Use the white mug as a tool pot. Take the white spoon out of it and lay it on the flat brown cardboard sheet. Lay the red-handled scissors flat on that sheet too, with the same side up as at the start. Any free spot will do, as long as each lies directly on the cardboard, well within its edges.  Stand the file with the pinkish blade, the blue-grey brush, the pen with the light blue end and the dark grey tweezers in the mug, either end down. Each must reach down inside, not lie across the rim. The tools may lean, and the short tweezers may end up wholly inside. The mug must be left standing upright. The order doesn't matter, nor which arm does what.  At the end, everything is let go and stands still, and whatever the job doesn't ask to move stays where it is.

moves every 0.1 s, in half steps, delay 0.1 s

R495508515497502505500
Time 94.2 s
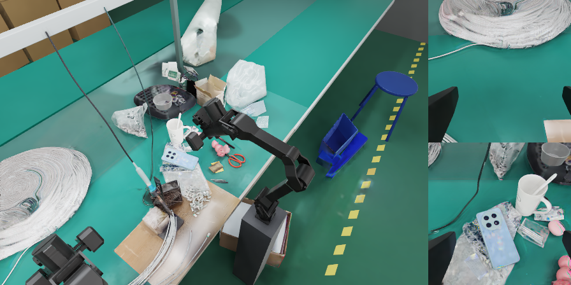C548 R482694435438562548560499580087 L395696318439564547561500580086

R492516532497504512500
R483532560492508523500
R477542582490512531500
R472552602487514538500
R470554610485514542500
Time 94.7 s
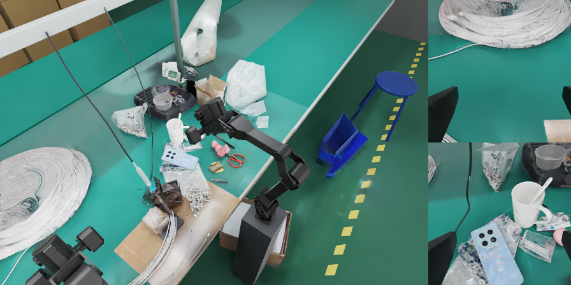C548 R479701449432554549565514575086 L395696318439564547561500580086

R471552608485514542500
R472550602487512538500
R475546590488510534500
R479542583489510532500
R478536569492510527500
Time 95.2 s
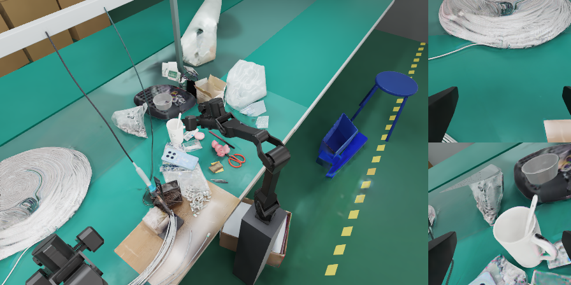C548 R472714475423535553564545563086 L395696319439564547561500580086

R482530562493508523500
R485522550493506519500
R489518541494506517500
R493512530497504512500
R493508519498502508500
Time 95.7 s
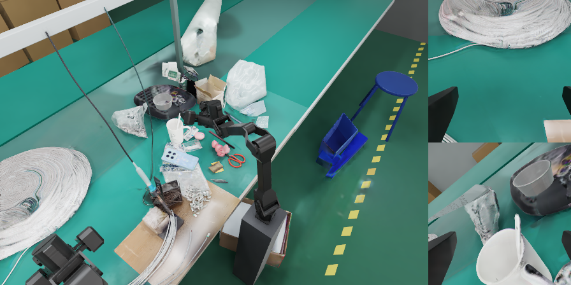C548 R468721488422525557559559555086 L395696319439564547561500580086

R496504509
R498504504
hold
hold
hold
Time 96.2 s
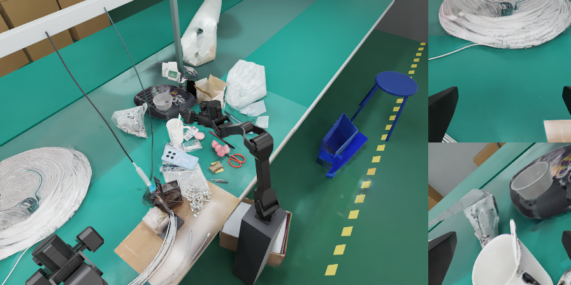C548 R468722490422523558558561554086 L395695319439564547561500580086

R489508506502496496494
R479514512507494494494
R470522517511494492488
R467528518511492490488
R469524519508494493488
R474518517505496494488
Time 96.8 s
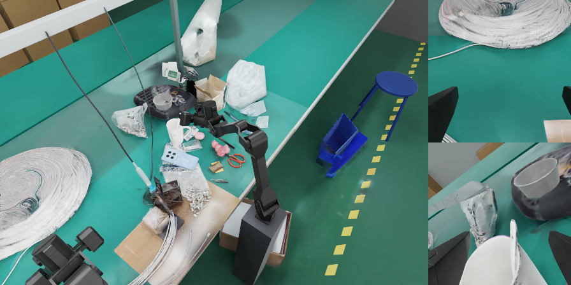C548 R462726493420524555558554561064 L395696319439564547561500580086

R476512518504498497494
R474508517503498499488
R477512516500500500488
R481508513500500500488
R489504508500500500488
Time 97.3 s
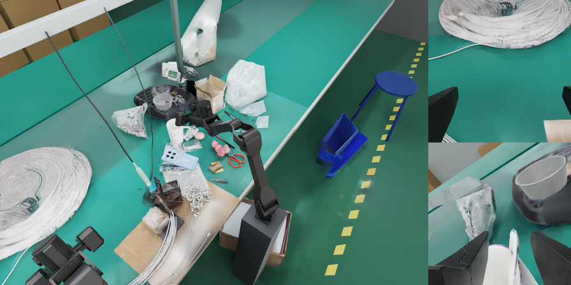C548 R455730497419524554558552563038 L395696319439564547561500580086

R496504503498500499488
R499502502500500500488
R500500500500500500488
R500480500500500500488
R500460500500500500495
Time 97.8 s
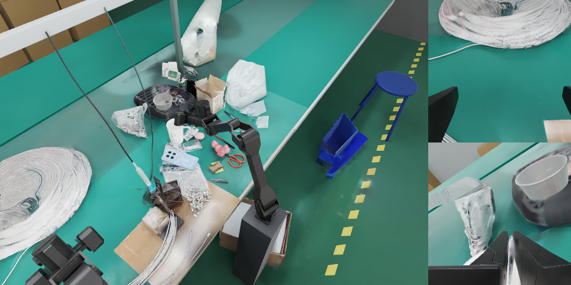C548 R455730498419525554558552563009 L395696319439564547561500580086

R503434499502500501492
R504422497504502500496
R505396494507502499500
R506378492509502500500
R512386466511494490504
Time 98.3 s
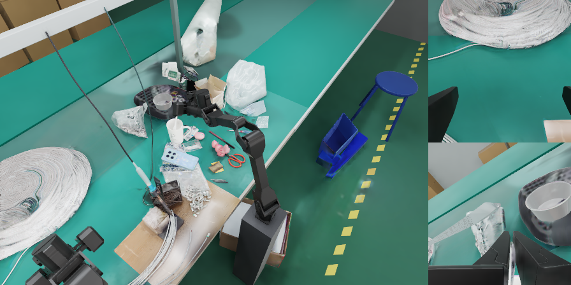C548 R455711498420523555559550564002 L395696319439564547561500580086

R516404439513488482500
R524460403509478467500
R528504376507470457500
R529528363505464452500
R531530364507464452500
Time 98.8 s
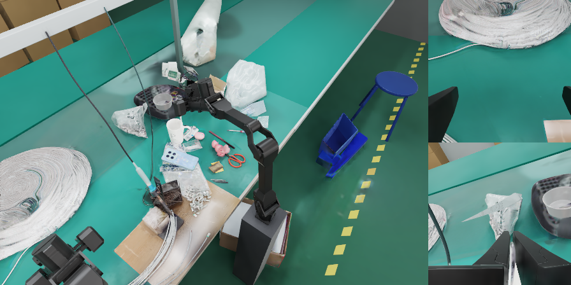C548 R460697477419539543556530578002 L395696319439564547561500580086

R530530366511462452500
R530538366511460452500
R529544368514456451500
R531548369518454453500
R532552371519452454500
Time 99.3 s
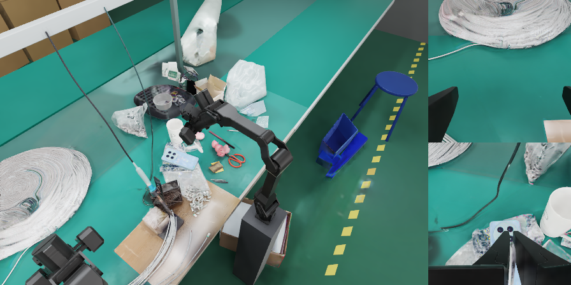C548 R468705443429568521530503595002 L395696319439564547561500580086

R531556373519450454500
R530560375521448455500
R531560378523446456500
R529562381525444456500
R530562386524444458500
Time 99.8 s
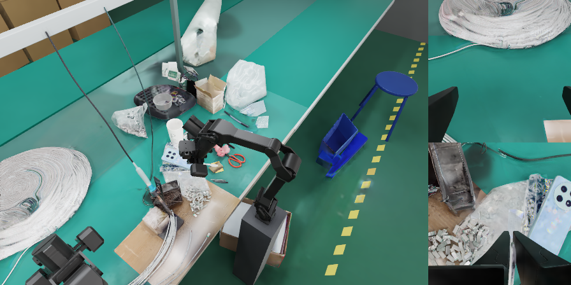C548 R476718411454588508481481596002 L395696319439564547561500580086

R528562394524446463500
R525556404522448466500
R521550417521454470500
R521548423518458471500
R517540435516464476500
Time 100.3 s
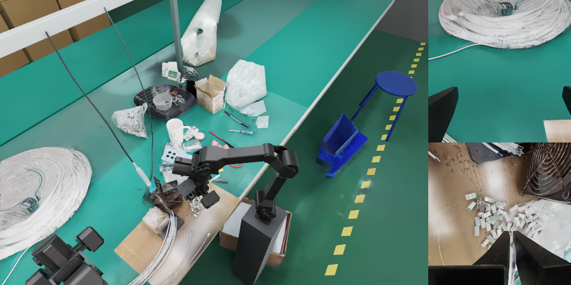C548 R482732387478597511435478573002 L395696319439564547561500580086

R515534441514468480500
R512528455512474484500
R509524462509478486500
R507516475507484490500
R505512480505490494500
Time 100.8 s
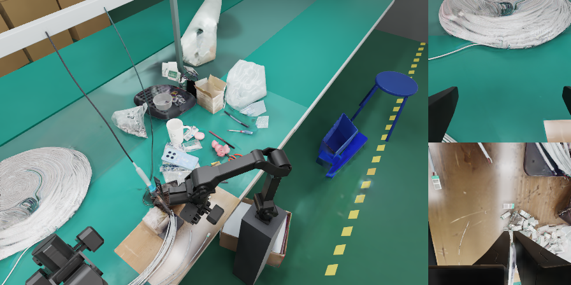C548 R486739374490598517417482553002 L395696319439564547561500580086

R502506490502496496500
R502502496
hold
hold
hold
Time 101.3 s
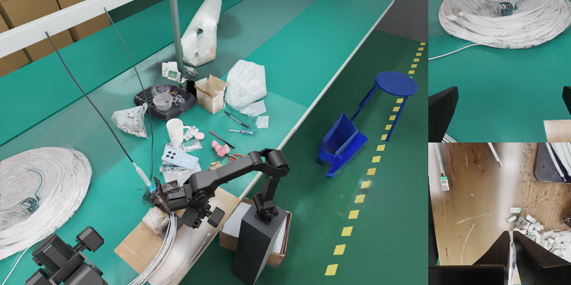C548 R486740373492598518415484550002 L395696319439564547561500580086

R501516498500504500500
R501532498500510500500
R503552499500516500500
R504562497500520500500
R504554497500516500500
R503542499500510500500
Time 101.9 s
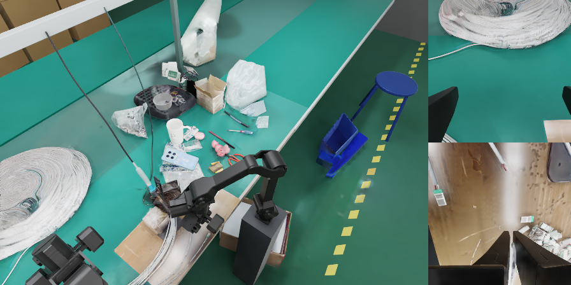C548 R487751372494598519421484559002 L395696319439564547561500580086

R500532500
R500528500500504500500
R500524500
R502522501
R502514501501500498519
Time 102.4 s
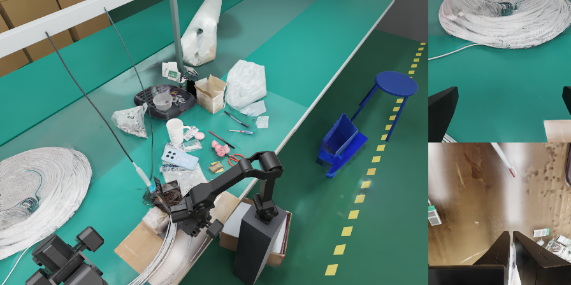C548 R487758372494598519423483562002 L395696319439564547561500580086

R502506501500500500519
R500500500500500500512
hold
hold
hold
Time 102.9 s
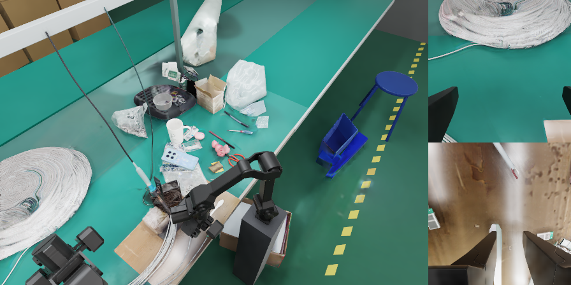C548 R487759372494598519423483562021 L395696319439564547561500580086

hold
R500480500
R500458500
R506432511499506502510
R511418523497512501510
R532436559492532503505
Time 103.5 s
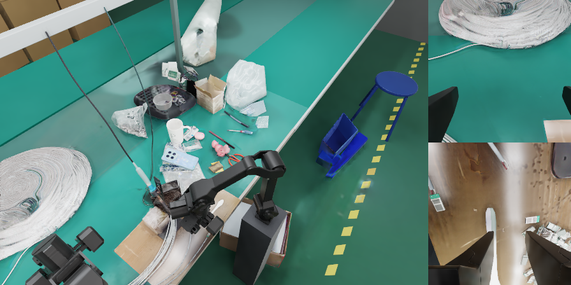C548 R488750373494598519425483564029 L395696319439564547561500580086

R551462593489548504500
R562482613487560505500
R564486618487562505500
R564488618487562509500
R565492619489562510500
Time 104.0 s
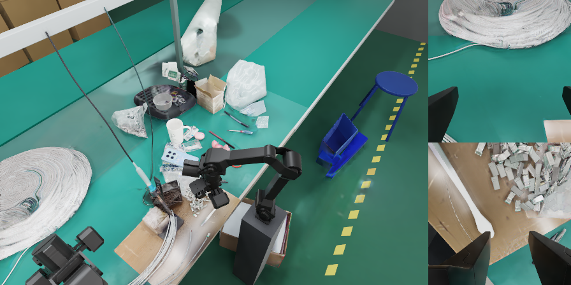C548 R500741398497599511462489592031 L395696319439564547561500580086

R564494618490562511500
R564496618490562511500
R559496614494558513500
R557498609496554514500
R550500596497548512500
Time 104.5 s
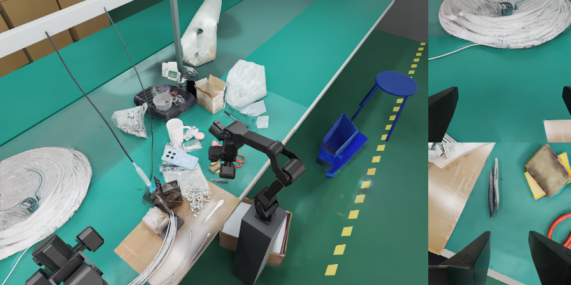C548 R516740427492599506515495599031 L395696319439564547561500580086

R544502589498544510500
R538502575500538509500
R533502566500534509500
R527502555499526506500
R523502546499522506500
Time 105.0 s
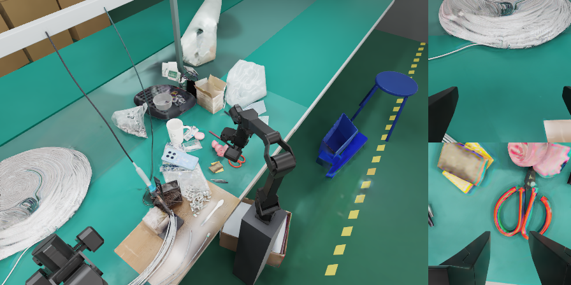C548 R526741447486599509548499588031 L395696319439564547561500580086

R516500532500516504500
R511500523501512503500
R506500511
hold
hold
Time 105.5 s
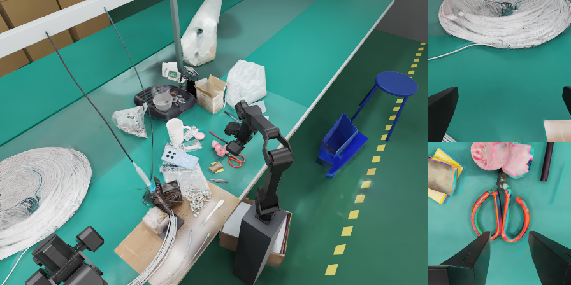C548 R529741453485598510557500582031 L395696319439564547561500580086

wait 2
R498518499
R498536499
R499558497
R499568497
R499562497
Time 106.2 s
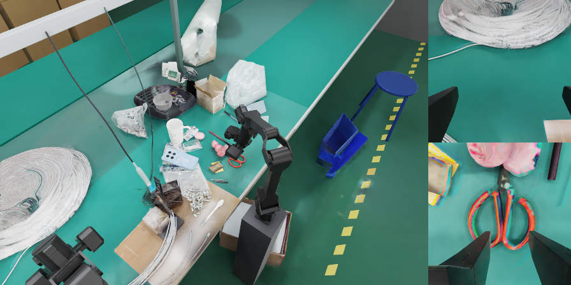C548 R529749453484598511557500582031 L395696319439564547561500580086

R499548497
R498538499
R498534499
R501528498
R501526498
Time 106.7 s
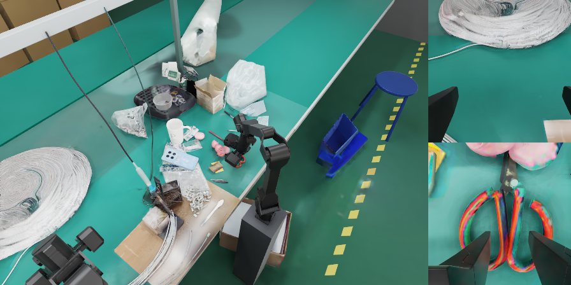C548 R528760452484598511557500582031 L395696319439564547561500580086

R500514500500500500494
R501508498498500499494
R501502498498500499488
R501502498500500500488
R516500490500502500489
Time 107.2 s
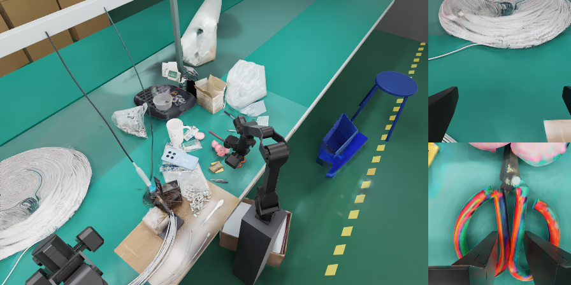C548 R528762452484598510557501582019 L395696319439564547561500580086

R530500479500500500489
R536484475500500500490
R533468476500500500491
R520436472500498500494
R508412468500496500504
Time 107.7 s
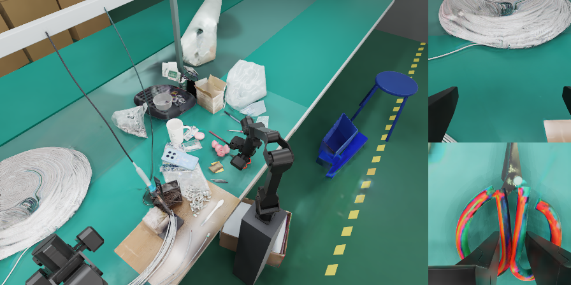C548 R535757447484598510557500582017 L395696319439564547561500580086

R479418437500490500500
R455438404498484499500
R441452386498480499500
R440456383498480499500
R441460381498478499500
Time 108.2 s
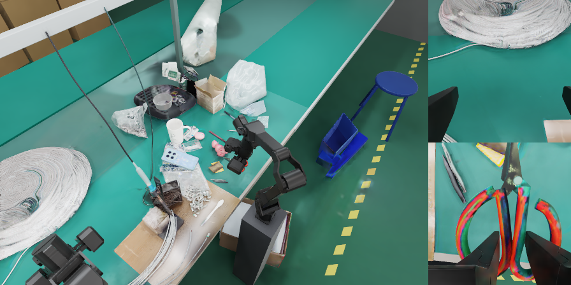C548 R527740428484598508546500589017 L395696319439564547561500580086

R439458381498478499500
R437458384500480500500
R437458384500480500500
R436462383500478500500
R433466384500480500500
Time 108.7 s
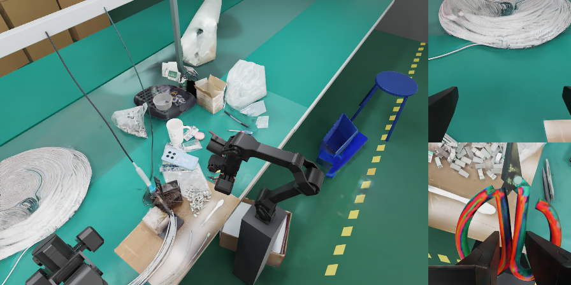C548 R511730398483598505529500596017 L395696319439564547561500580086

R431474384500480500500
R428476384500480500500
R423482386500478500500
R419486386500478500500
R411492394500478500500
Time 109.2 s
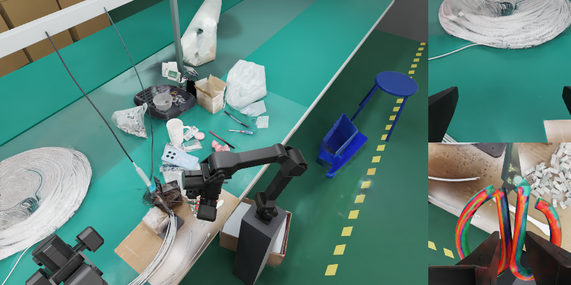C548 R493724369483598502510500599017 L395696319439564547561500580086

R403494401501480503500
R392498414501480503500
R385500421499478502500
R378512440500478500500
R376522453502476501500
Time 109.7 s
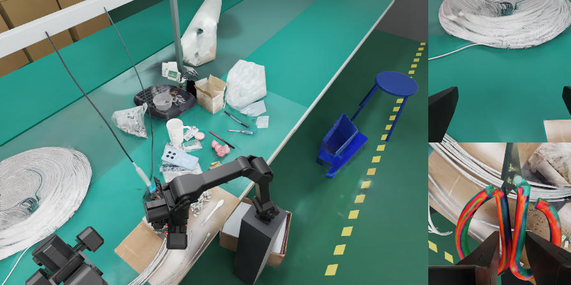C548 R466724347482598499492499600017 L395696319439564547561500580086

R390540479501478503500
R403552499499480502500
R424562515500484500500
R440562520500486500500
R458550520499488502500
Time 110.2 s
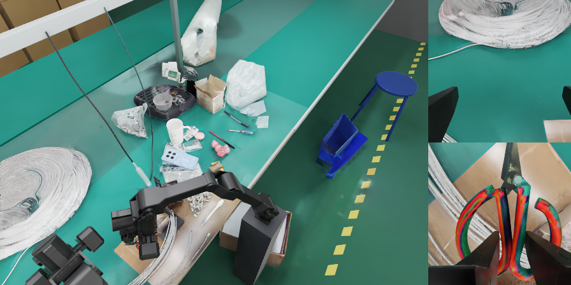C548 R442737344482598496475499597017 L395696319439564547561500580086

R465542519500490500500
R475530515500492500500
R481522511
R491512505
R497504501
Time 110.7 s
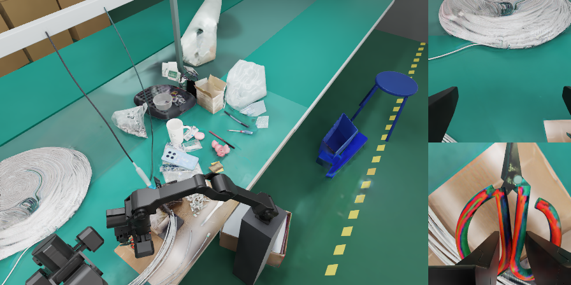C548 R436745348482598494469500595017 L395696319439564547561500580086

hold
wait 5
R501520503
R502542505
R504556506
R504556506
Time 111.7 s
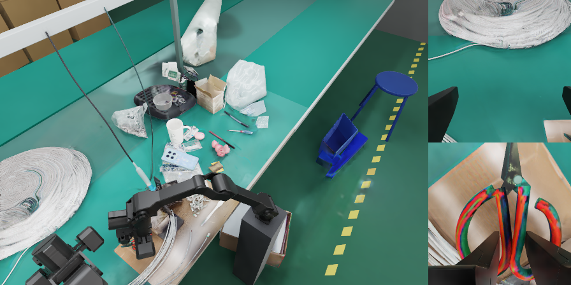C548 R436751349482598494469500595017 L395696319439564547561500580086

R502542505
R503534504
R501528503
R502526501
R502518501500500500514
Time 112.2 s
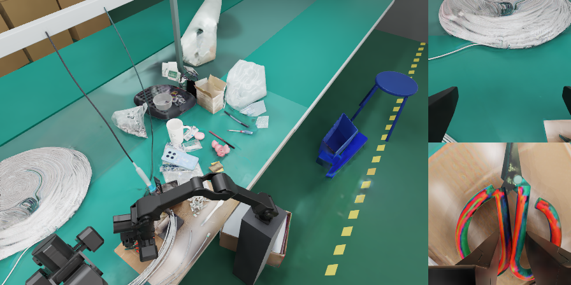C548 R436760350482598494469500595017 L395696319439564547561500580086

R501508498500498500512
R500502500500500500507
hold
hold
hold
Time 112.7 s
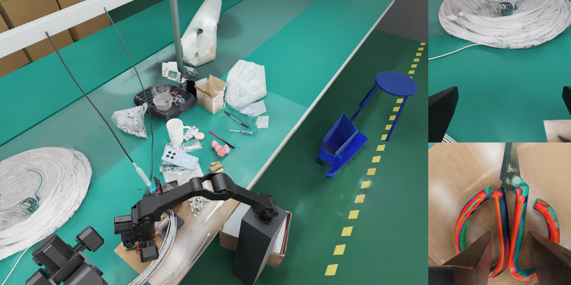C548 R436761350482598494469500595028 L395696319439564547561500580086

R502482501
R502462501
R501430487
R505410476
R540412461492534498495
R571422456484568497495
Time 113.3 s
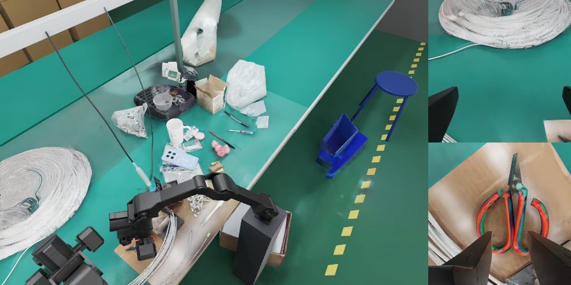C548 R438747346482598494471501596027 L395696319439564547561500580086

R598448475478594494500
R610464497476600495500
R617482524474602494500
R620488541473604496500
R616494559473604496500
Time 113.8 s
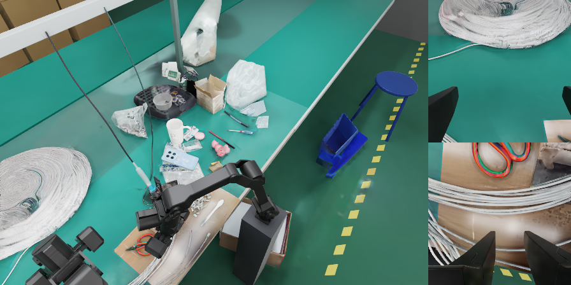C548 R463736345479598493550517585023 L395696319439564547561500580086

R611498565473604496500
R600502578472604498500
R593504588471604500500
R584508599471604500500
R577508605471604500500
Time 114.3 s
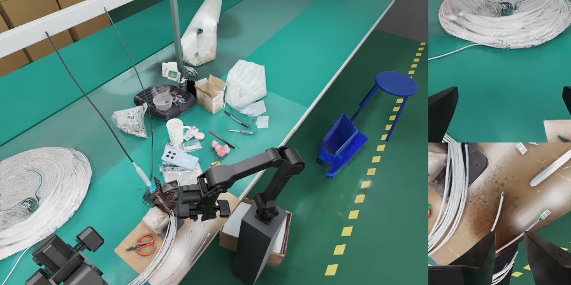C548 R489735364473596493596528507023 L395696319439564547561500580086

R571512608471600502500
R567512607472598502500
R557514604472592502500
R546514599473586505500
R536514592477578507500
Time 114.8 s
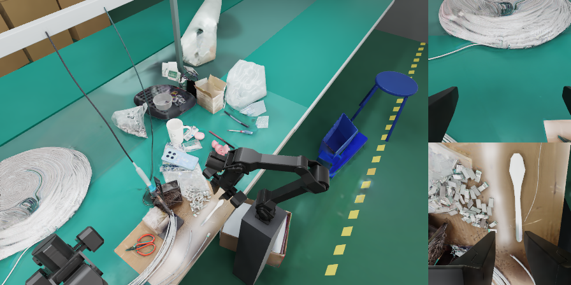C548 R505738390466594497565521427023 L395696319439564547561500580086

R530514587478572505500
R525514578480562506500
R521514572482556505500
R518512561485548504500
R515510553487544505500
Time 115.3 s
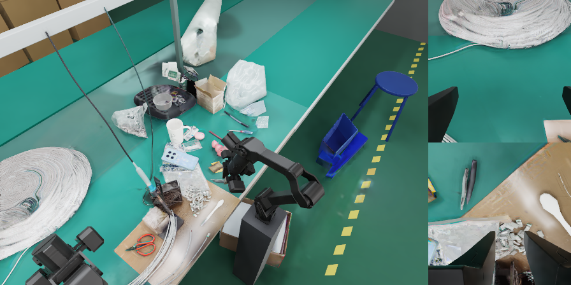C548 R512741410461592501514507401023 L395696319439564547561500580086

R513506544489534504500
R512506536492530503500
R508504526493520501500
R504504520495516502500
R502502510497506501500
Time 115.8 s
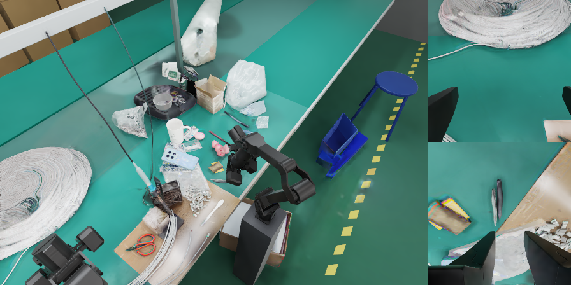C548 R514743419460592504487499401023 L395696319439564547561500580086

hold
hold
hold
hold
R497514501500498500500
R496532503500494500500
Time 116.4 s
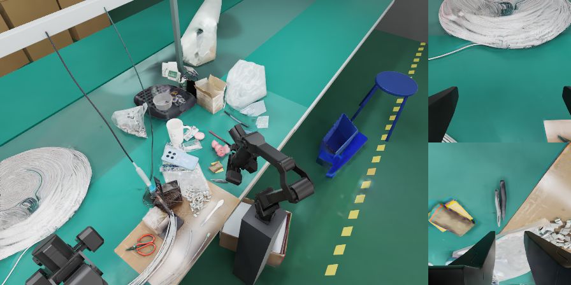C548 R514743420460592504486498401023 L395696319439564547561500580086

R496550503500490500500
R497560505500488500500
R498552504500490500500
R498540504502494501500
R499532502
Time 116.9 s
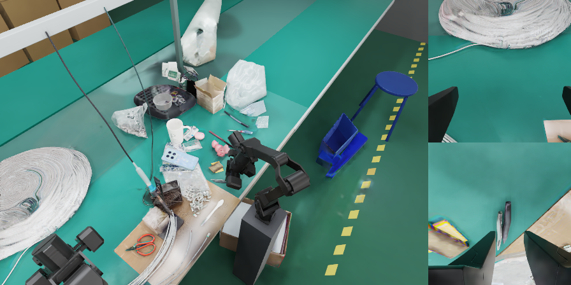C548 R514755421460591501494498400023 L395696319439564547561500580086

R500532500
R500528500
R500524500
R501514498500498500494
R500506500500498500494
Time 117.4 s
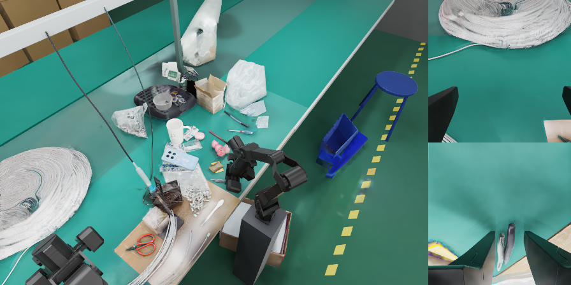C548 R514762421459591501494499400022 L395696319439564547561500580086

R500502500498500499489
R501502498498500499491
R500502500500500500492
R501502498500500500494
R501502498498500499495
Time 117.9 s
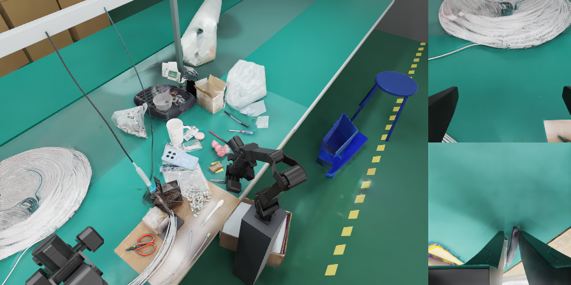C548 R514762421459591501495499400010 L395696319439564547561500580086

R501500498500500500495
R501500498500500500504
R501478498
R500456500
R492422512507492499500
R485404517512486497500
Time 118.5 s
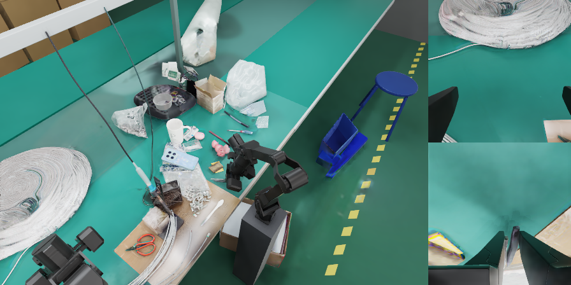C548 R514756421460592500495498400009 L395696319439564547561500580086

R460404543534458494500
R441416565551436491500
R426420582563418488500
R422420587568416488500
R416420589569414484500
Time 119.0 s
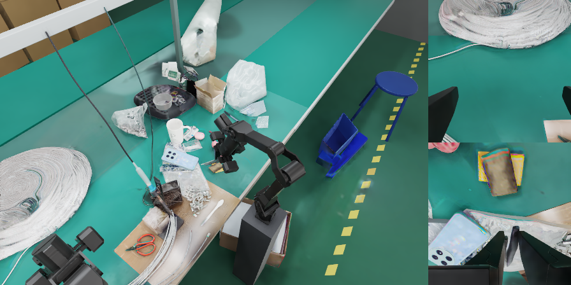C548 R501735435462592514543531415009 L395696319439564547561500580086

R416422589568416481500
R415426591567418476500
R413430592568420472500
R417440591566428472500
R419446588564432473500
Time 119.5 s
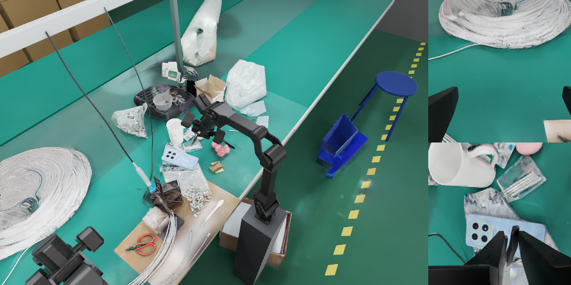C548 R479719457460584536588546491009 L395696319439564547561500580086

R424458581557440472500
R427466576555446473500
R436476569550454475500
R442482566544460477500
R450488554538468480500
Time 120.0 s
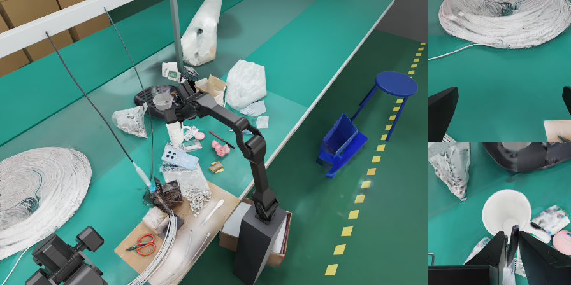C548 R461712476456574551585516551009 L395696319439564547561500580086

R455488548533472482500
R462490538527476486500
R470486535523480489500
R480490524517486492500
R485492517511490494500
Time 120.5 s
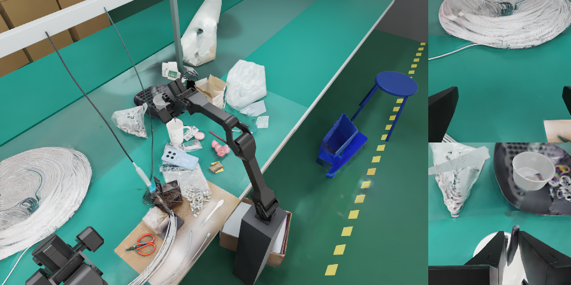C548 R451711487453567557571491570009 L395696319439564547561500580086

R491492509507496499500
R498494504
hold
R502496501
R502494501
